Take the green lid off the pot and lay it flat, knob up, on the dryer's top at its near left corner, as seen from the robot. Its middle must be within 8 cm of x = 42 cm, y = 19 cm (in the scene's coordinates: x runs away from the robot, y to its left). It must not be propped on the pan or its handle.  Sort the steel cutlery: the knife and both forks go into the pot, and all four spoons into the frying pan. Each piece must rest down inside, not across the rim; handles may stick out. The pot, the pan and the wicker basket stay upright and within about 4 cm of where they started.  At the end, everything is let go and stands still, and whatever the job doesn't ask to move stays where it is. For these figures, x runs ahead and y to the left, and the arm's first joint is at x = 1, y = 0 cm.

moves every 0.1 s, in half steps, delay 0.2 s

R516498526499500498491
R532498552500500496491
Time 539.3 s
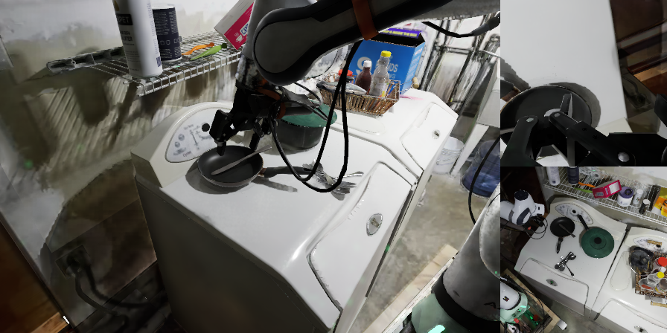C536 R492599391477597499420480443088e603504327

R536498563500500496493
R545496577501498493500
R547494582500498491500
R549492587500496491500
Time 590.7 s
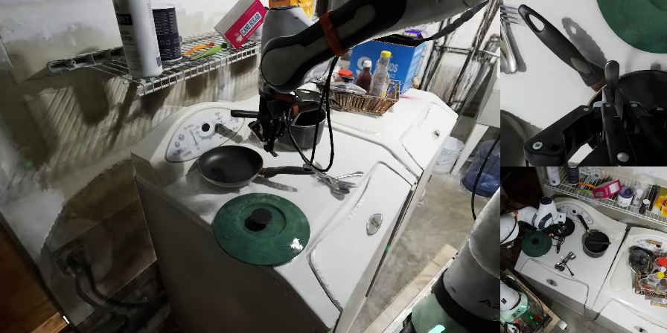C536 R509615422497600502414499449009e593507343

R398520512497476493492
R401522513499476492492
R410542514499478492492
R417560515499480492492
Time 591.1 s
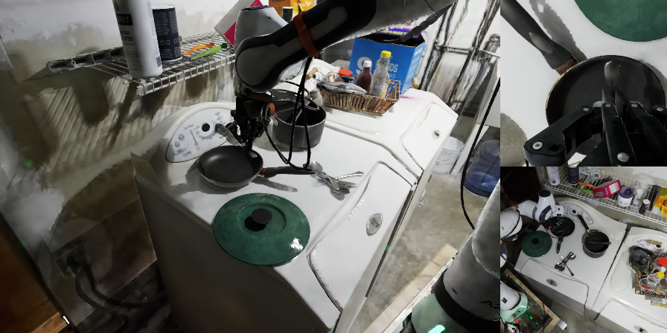C536 R495616420497600501419498441009e585510349

R428570516499482492492
R450580520499488492492
R466582522499490494492
R479578522500494496492
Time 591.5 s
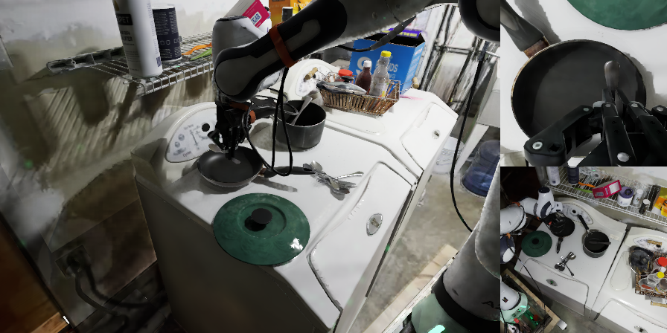C536 R485623420499600500423499436009e578514355

R486568522
R488554518
R491544519
R493538518
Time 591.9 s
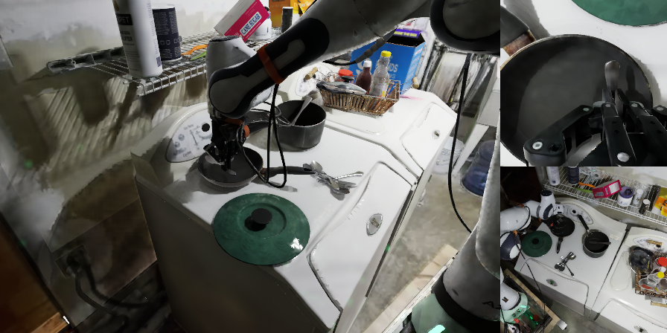C536 R483632420499600499424499435009e574517359

R495534518
R496534517
R496536517
R498538516
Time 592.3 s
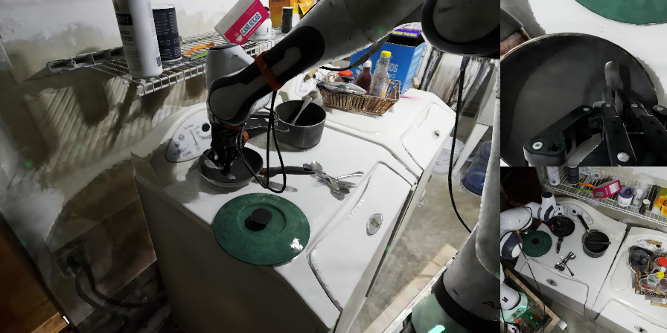C536 R482635420499600499424499435009e573518360

R498536516
R498530514
R499524513
R499518513
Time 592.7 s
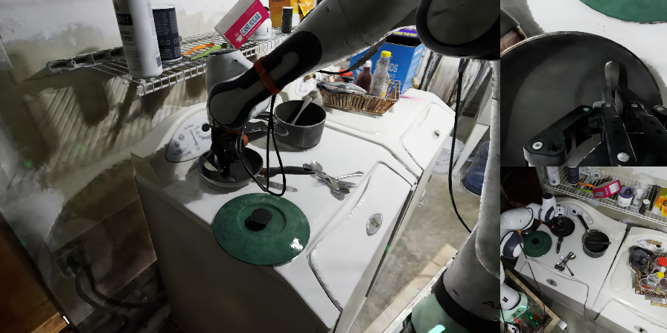C536 R482638421499600499424499435009e572519361

R499516513
R499516513503498497516
R499514512502498499516
R496512511502500499515
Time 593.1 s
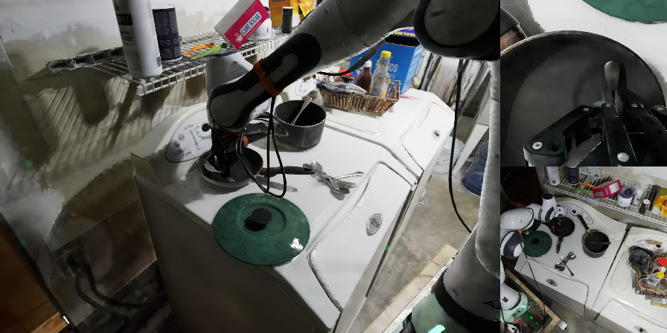C536 R483639421500600500425500434010e572520362

R496506506500500500506
R495502504
R496498502
hold
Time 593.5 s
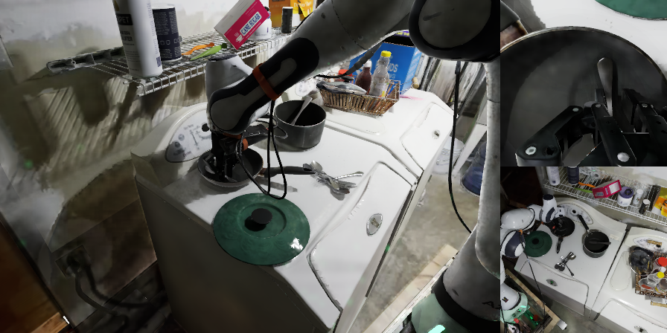C536 R482641422500600500425500434025e571521363

hold
hold
R503500497
R503500497
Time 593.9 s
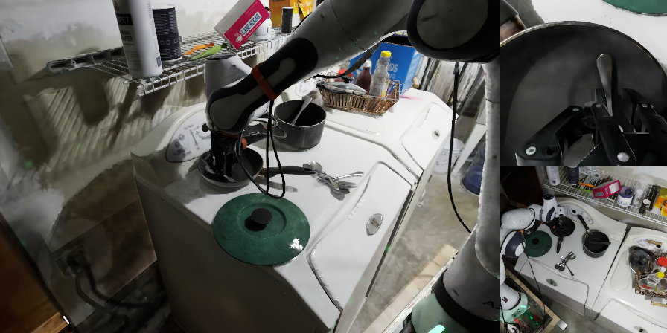C536 R482640422500600500425500434025e571521363

R503500497
R503500497
R503500497
R503500497
R503500497
R503500497
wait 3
R517470499500504500500
R530440500500506500500
R558434498500512500500
R581434495501514502500
R598448490501516502500
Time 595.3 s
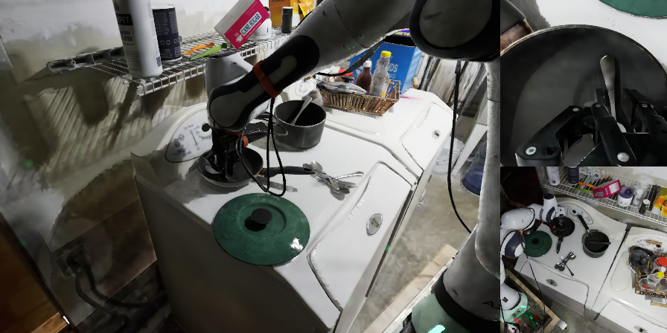C536 R484636424501600500424501435025e573519361

R609458485499516503500
R611464484499516503500
R611464484499516503500
R609464485499516503500
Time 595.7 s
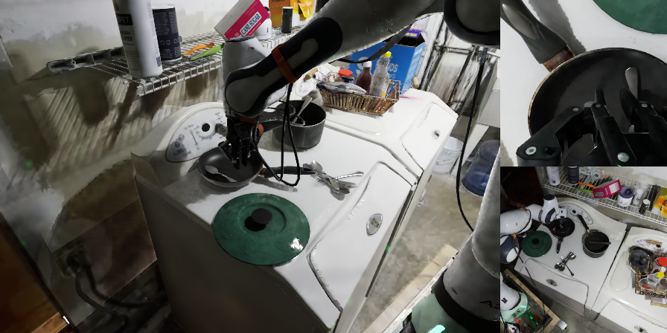C536 R497630424502600500419501441025e581513356

R607464486500514504500
R605464485500514504500
R605464485500512504500
R605464485500512504500
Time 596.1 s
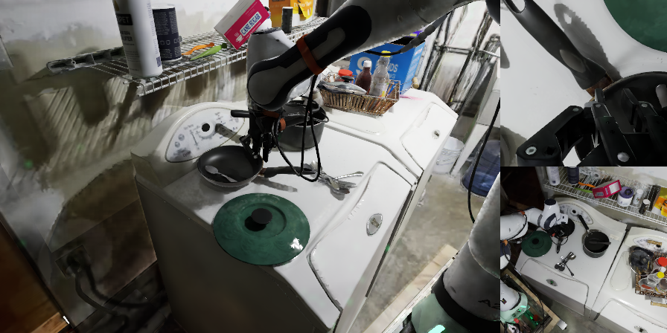C536 R512626425502600500414502449025e589509349

R605464485500512504500
R604464483500512504500
R604464483500512504500
R602464483501512506500
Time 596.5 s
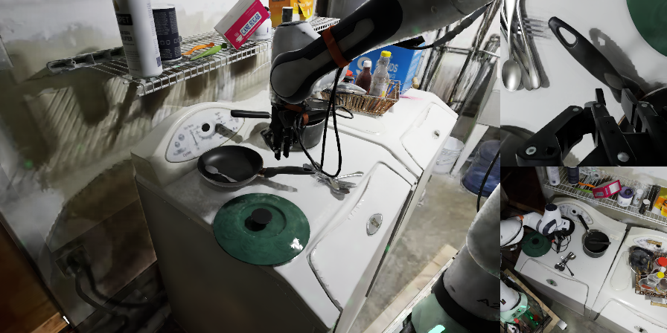C536 R527622425503600500411503455025e596506342

R602464483501512506500
R602464483501512506500
R599466482501512506500
R598486483501512506500
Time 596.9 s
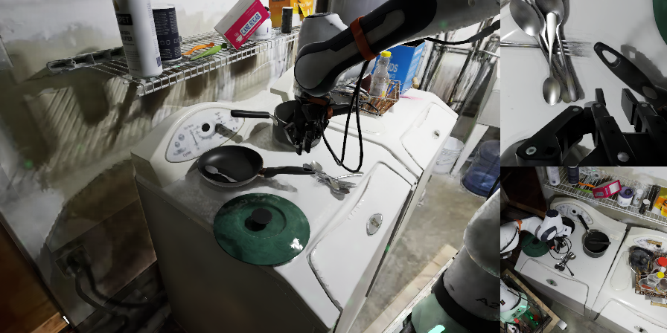C536 R542618425503600500407503462025e603504334

R593506483501512506500
R587520484500510504500
R558518488501506506500
R533526494502502505500
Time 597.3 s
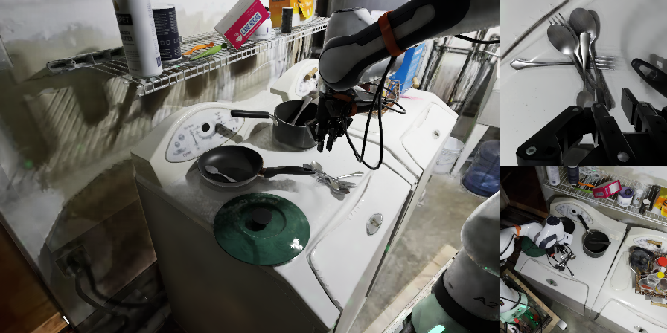C536 R556617424503600499405502470025e608504328

R513532499505498507500
R504538500505498507500
R503540501504498505500
R502536505504498505500
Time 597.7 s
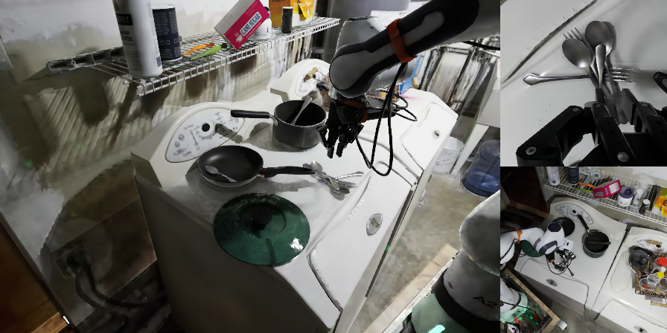C536 R560621422502600499404502472025e609504327

R501532508504498505500
R502528510
R504526509
R504524509
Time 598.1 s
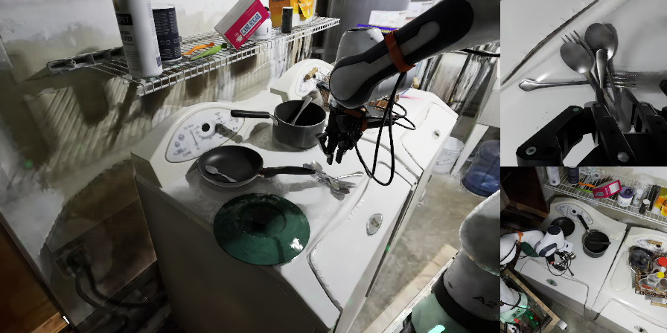C536 R560626422502600499404502471025e608504329

R504522509
R504518509
R502512510
R502508510
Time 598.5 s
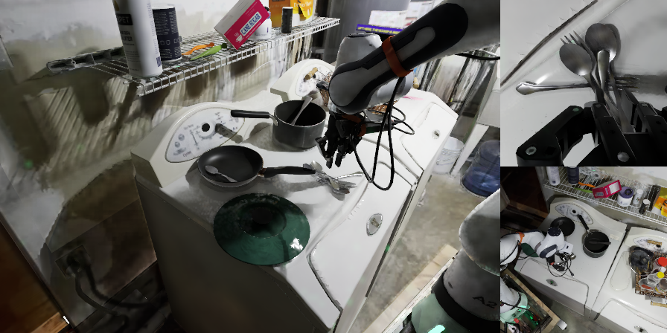C536 R561629422502600499404501472025e607504330

R502504510
R502504510
R502504510
R502504505
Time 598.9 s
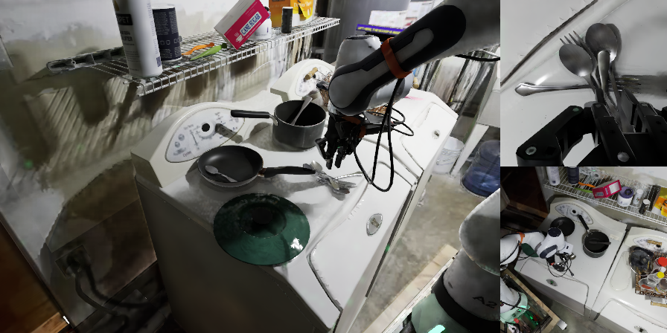C536 R561629422502600499404501471025e607504331

R501504502
hold
hold
hold
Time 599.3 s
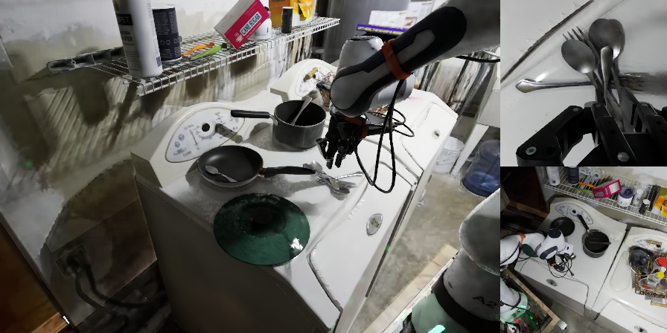C536 R561630423501600501404501471025e607504331

hold
hold
R500522500
R502544499498498501500
R502544499
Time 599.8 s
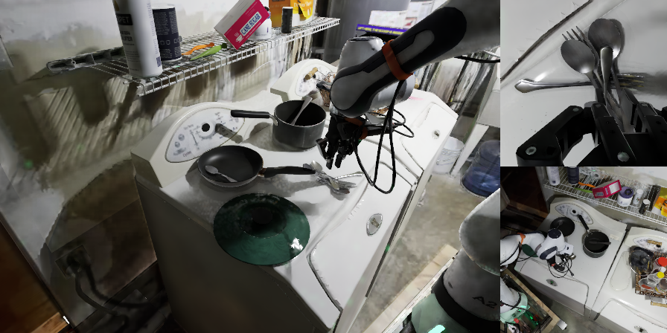C536 R561630423500600501404500471025e607504332

R503550501
R502548504
R499536503
R499528503
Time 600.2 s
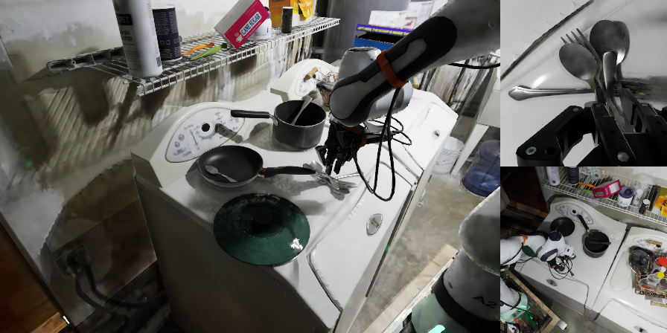C536 R561637423500600500405500470025e605504335

R499522503
R499512503
R500506500
R500502500
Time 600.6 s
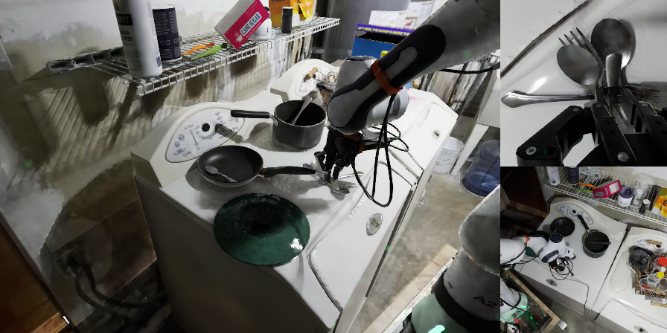C536 R561641423500600500405500470025e603505338

hold
hold
hold
R500500500500500500476
R500500500500500500476
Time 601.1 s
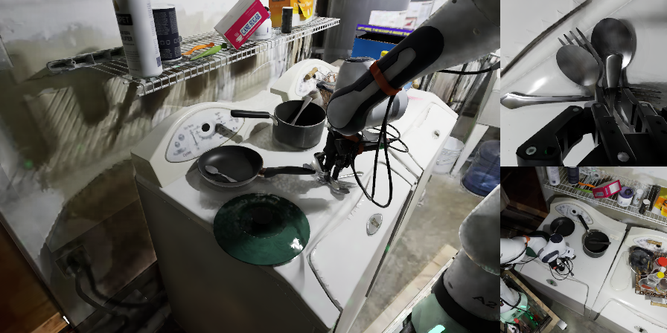C536 R561641423500600500405500470025e603505339

R500500500500500500479
R500500500500500500488
hold
hold
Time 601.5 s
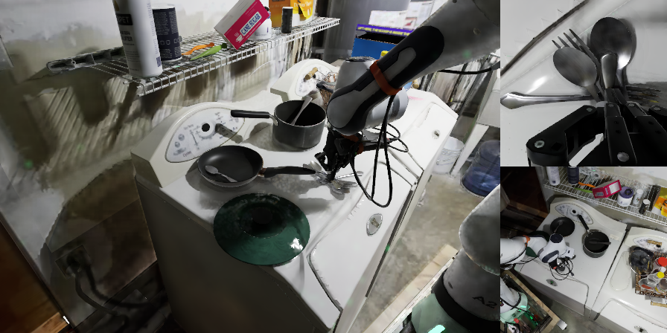C536 R561641423500600500405500470001e603505338

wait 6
R499496498
R499490498
R499474498
R501458497
R499458498
R498460501
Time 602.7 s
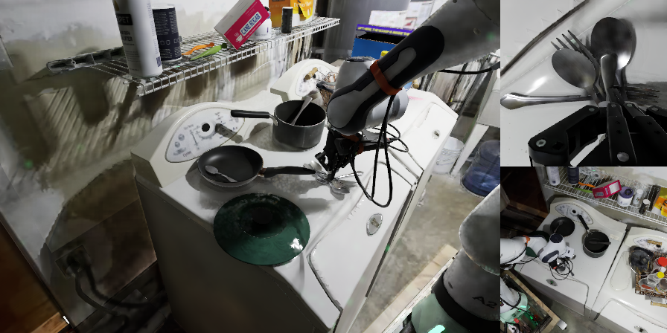C536 R561640423500600500405500470001e604505338

R499468503
R499474503
R499476503
R497480503
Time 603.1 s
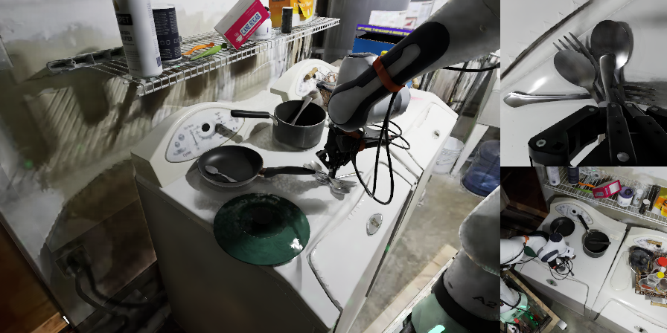C536 R561638423500600500405500470001e605504336

R499484503
R498492501
hold
hold
